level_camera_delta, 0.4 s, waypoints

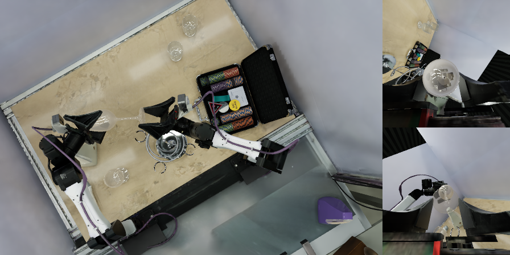R -153 1178 105, -84 -44 33, 1 59 81, 71. L -305 1196 99, 44 36 82, -10 -89 45, 77. Camera 1572, 1 100 6, 100 -1 0

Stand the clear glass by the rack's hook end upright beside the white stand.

R500500499498499500516 L501498498500501500486
